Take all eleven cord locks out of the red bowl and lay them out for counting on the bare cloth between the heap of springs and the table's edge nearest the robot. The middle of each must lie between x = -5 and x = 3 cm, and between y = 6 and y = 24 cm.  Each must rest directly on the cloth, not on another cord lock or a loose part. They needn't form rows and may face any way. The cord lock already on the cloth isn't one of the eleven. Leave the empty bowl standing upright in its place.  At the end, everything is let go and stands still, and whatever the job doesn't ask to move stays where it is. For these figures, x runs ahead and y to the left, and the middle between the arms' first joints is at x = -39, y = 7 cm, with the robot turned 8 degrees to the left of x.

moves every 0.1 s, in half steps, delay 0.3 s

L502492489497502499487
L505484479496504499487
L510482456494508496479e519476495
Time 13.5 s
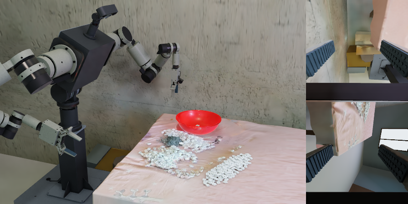C521 R424685585588537470535407488077e309628573 L536695785499600502470502404076e505657819

L513484436495510491487e524472489
L517482417495516487480
L519480400495522485486
L520480391491526482480
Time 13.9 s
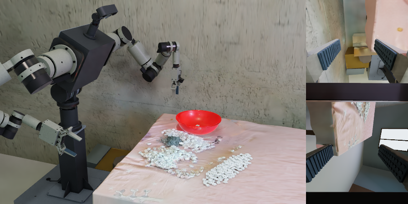C521 R424685585588537470535407488077e309628573 L537693778502600499466499406057e507654816

L520482384490530478487
L519484382489530481492
L519484382487530481500
L519486393488526483500
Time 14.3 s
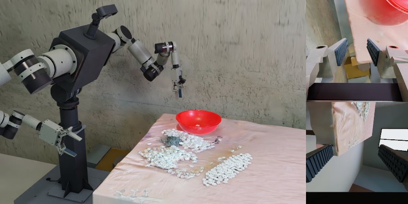C521 R424685585588537470535407488077e309628573 L542689756514599492451500413032e510651807

L518490402489522487500e487506441
L515496418492516490500e481510441
L507502431494510496500
L507504455497506497500
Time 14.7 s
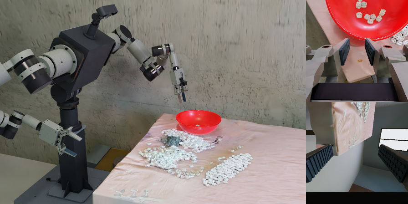C521 R424685585588537470535407488077e309628573 L545686734523595480435500424028e511648798

L505506473
L502506489e487512481
Le487512488
hold
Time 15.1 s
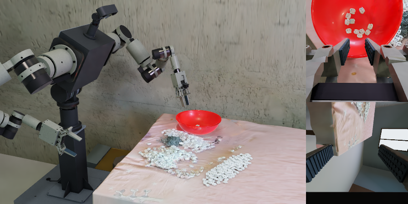C521 R424685585588537470535407488077e309628573 L548686719526593474429500430028e508649789

hold
hold
hold
hold
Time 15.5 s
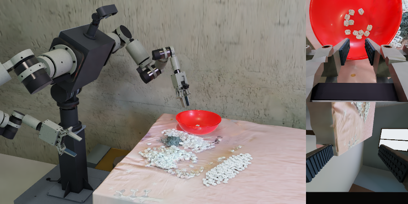C521 R424685585588537470535407488077e309628573 L548686718526593473429500430028e507650786

L502500489498504501500
L504502477498506501500
L509506461496510501500
L512510447494516502500e490494465
L517522436492524503500e486494461
L515536424491530503500
L512552440492530503500
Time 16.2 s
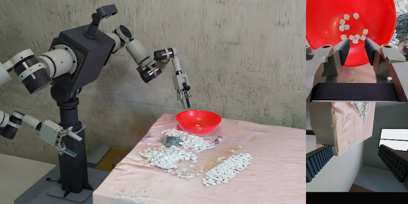C521 R424685585588537470535407488077e309628573 L550687712523592470424498435028e507648784

L510564458493528505500
L506562476496522506500
L503554490495516504500e491502488
L501538496497508503500e490508491
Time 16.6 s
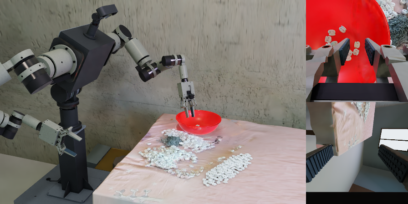C521 R424685585588537470535407488077e309628573 L553697698513591460412492453028e506646778

L497526499499504503500
L500510500
hold
hold
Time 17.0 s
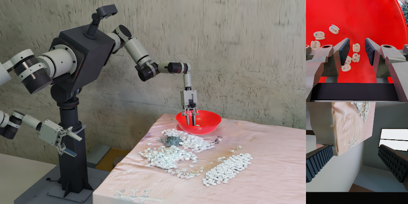C521 R424685585588537470535407488077e309628573 L554707695507590456408488462028e505646777

hold
L502518499
L502534499
L500528500
L500520500
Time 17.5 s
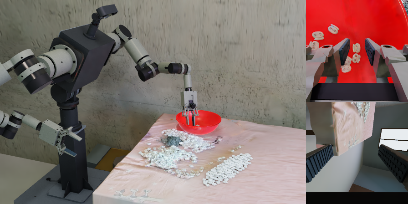C521 R424685585588537470535407488077e309628573 L554708695506589456408488463028e505646777

L499512498
L497506499
L500504500500500500485
L500502500500500500485
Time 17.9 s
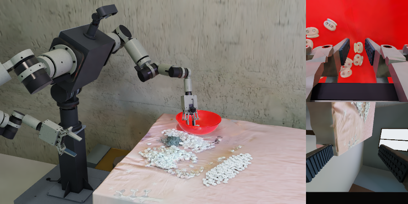C521 R424685585588537470535407488077e309628573 L554714695506590456408488463028e504647776

L500500500500500500490
hold
hold
hold
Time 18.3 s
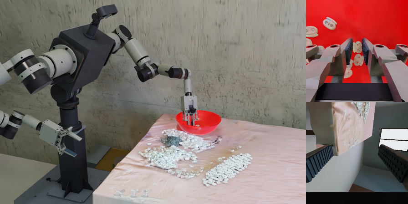C521 R424685585588537470535407488077e309628573 L554714695506590456408488463017e504648776

L500486500500500500505
L498472501
L494450496501504497500
L489432493501506497500
L467418484499510498500
L448412474499516498500
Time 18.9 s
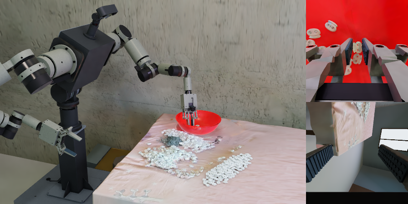C521 R424685585588537470535407488077e309628573 L553710695506590456408488464017e505647776

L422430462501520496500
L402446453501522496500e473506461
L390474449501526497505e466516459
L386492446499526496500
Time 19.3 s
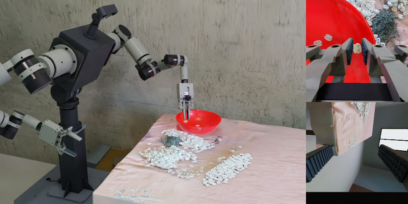C521 R424685585588537470535407488077e309628573 L544693691503590456404490473014e505644774

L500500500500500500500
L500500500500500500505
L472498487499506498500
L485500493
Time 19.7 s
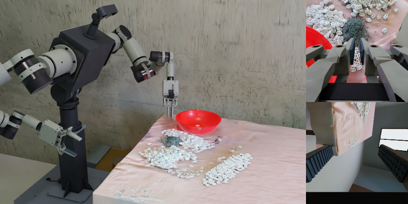C521 R424685585588537470535407488077e309628573 L524688682499590456401493489008e499646767

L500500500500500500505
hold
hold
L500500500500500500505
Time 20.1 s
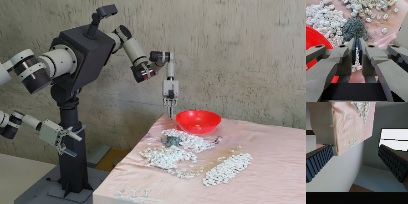C521 R424685585588537470535407488077e309628573 L524688682499590456401493489003e499646767

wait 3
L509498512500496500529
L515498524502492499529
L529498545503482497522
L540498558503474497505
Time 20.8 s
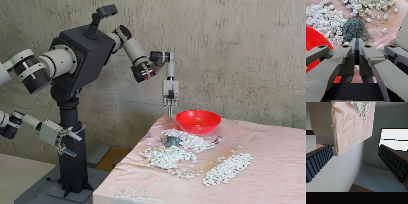C521 R424685585588537470535407488077e309628573 L524688682499590456401493488003e499647767

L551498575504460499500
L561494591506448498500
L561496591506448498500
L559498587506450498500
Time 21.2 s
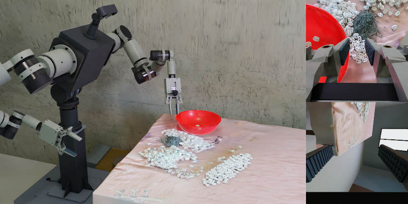C521 R424685585588537470535407488077e309628573 L531687693508591459404495472028e500650772

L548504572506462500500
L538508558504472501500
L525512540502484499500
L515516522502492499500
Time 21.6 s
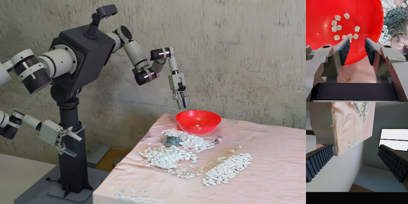C521 R424685585588537470535407488077e309628573 L544686712523592469421499438028e501654778

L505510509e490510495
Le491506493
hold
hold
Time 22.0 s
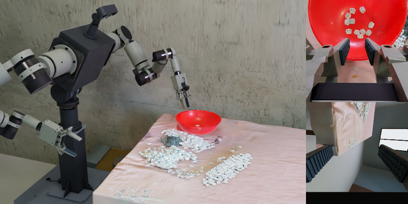C521 R424685585588537470535407488077e309628573 L549689719526593473428500430028e501655781

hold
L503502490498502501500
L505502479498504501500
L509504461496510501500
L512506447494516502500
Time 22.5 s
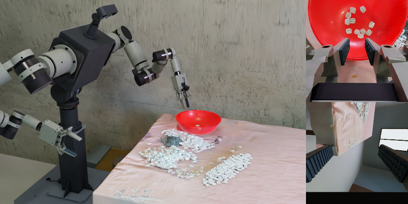C521 R424685585588537470535407488077e309628573 L549689719526593473429500430028e500656780

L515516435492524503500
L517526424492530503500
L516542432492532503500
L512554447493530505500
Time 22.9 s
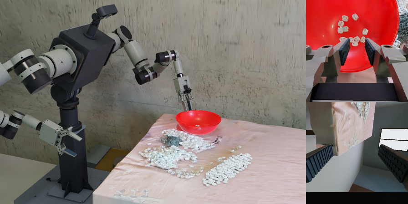C521 R424685585588537470535407488077e309628573 L551691709522592467422496437028e501652778

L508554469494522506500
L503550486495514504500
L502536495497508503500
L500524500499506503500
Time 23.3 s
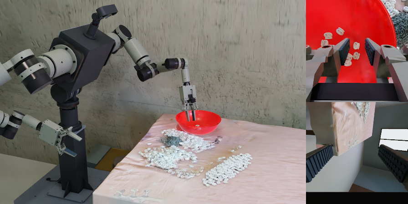C521 R424685585588537470535407488077e309628573 L554701696511590458410491457028e504646775

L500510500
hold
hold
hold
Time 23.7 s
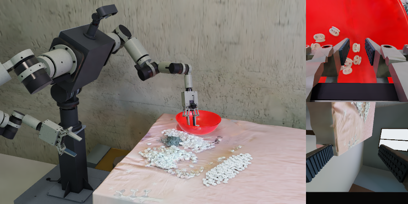C521 R424685585588537470535407488077e309628573 L554707694506590456408488463028e504645774

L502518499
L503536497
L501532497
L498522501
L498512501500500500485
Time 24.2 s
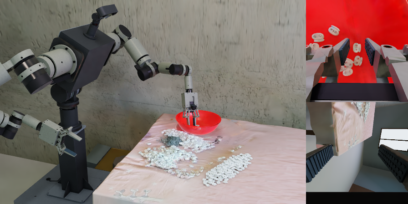C521 R424685585588537470535407488077e309628573 L555710694506589456408488463028e504645774

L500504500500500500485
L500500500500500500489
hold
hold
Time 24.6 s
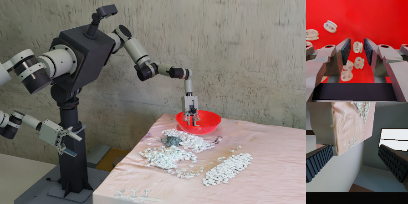C521 R424685585588537470535407488077e309628573 L555714694506589456408488463024e504646774

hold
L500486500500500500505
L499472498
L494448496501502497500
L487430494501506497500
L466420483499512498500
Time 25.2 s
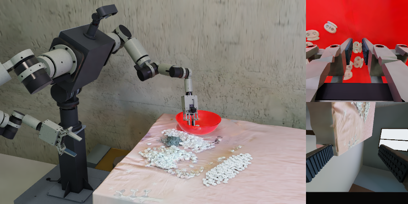C521 R424685585588537470535407488077e309628573 L554712694506590456408488463017e504646774

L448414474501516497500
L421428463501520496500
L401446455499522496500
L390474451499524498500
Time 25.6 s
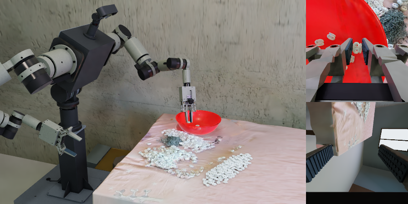C521 R424685585588537470535407488077e309628573 L549697692504590457405490469017e504644773

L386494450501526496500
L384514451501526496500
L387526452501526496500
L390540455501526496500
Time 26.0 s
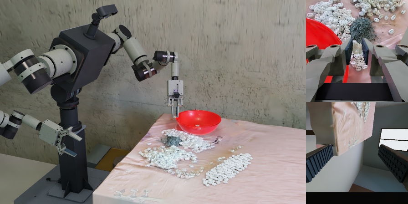C521 R424685585588537470535407488077e309628573 L527688682499590456401493486017e500645767

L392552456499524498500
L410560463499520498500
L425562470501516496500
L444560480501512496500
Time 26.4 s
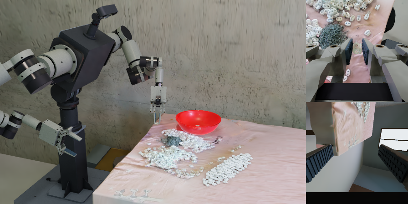C521 R424685585588537470535407488077e309628573 L503695672494590457400496506017e491651761

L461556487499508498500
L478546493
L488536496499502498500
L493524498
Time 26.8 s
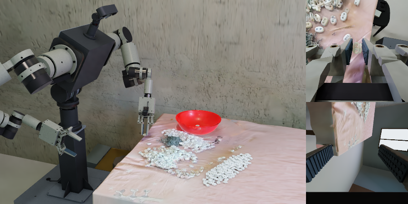C521 R424685585588537470535407488077e309628573 L489708666492590458401499516017e484656759

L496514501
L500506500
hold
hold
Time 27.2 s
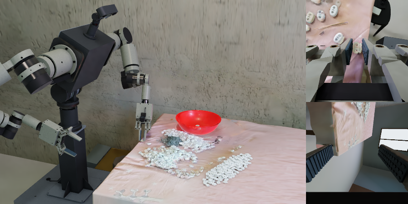C521 R424685585588537470535407488077e309628573 L487714665492590457402500518017e481659760

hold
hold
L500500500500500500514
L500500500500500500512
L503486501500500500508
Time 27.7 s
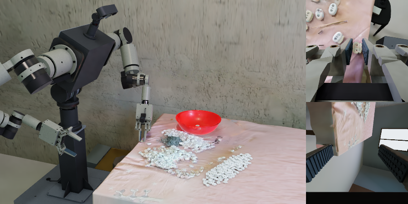C521 R424685585588537470535407488077e309628573 L487715665492590457402500518017e481659760

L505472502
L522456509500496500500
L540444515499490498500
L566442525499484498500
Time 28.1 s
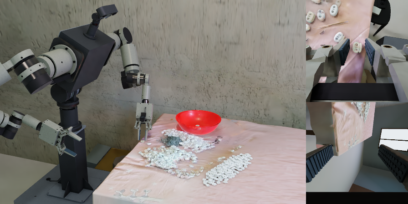C521 R424685585588537470535407488077e309628573 L487713666492590458402500518028e482658760

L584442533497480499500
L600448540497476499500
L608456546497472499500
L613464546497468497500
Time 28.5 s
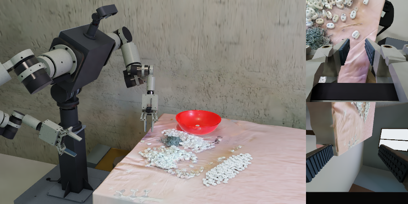C521 R424685585588537470535407488077e309628573 L495703669495590457401500511028e486656761

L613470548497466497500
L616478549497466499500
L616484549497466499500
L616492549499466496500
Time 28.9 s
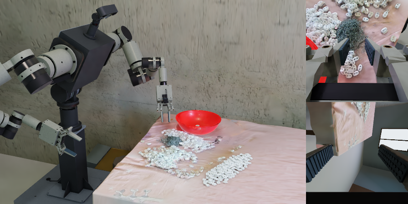C521 R424685585588537470535407488077e309628573 L521693680507589455401502488028e494653767

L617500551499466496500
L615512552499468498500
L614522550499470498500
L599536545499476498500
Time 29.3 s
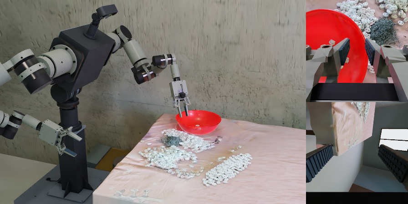C521 R424685585588537470535407488077e309628573 L546690690520588457407503463028e500650772

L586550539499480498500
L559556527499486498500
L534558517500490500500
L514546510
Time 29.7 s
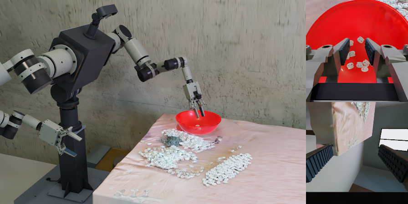C521 R424685585588537470535407488077e309628573 L569696700530587461417504445028e504647776

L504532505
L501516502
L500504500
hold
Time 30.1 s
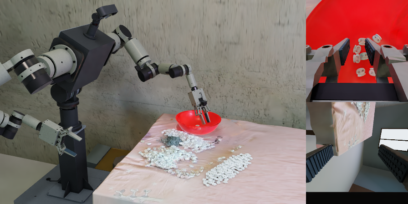C521 R424685585588537470535407488077e309628573 L576707703533587463420505440028e504647777

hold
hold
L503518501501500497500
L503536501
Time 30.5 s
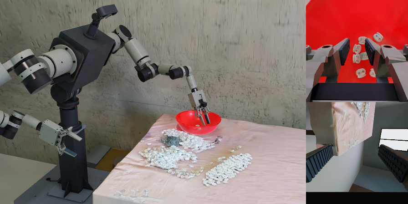C521 R424685585588537470535407488077e309628573 L576708703533587463420505440028e504648777

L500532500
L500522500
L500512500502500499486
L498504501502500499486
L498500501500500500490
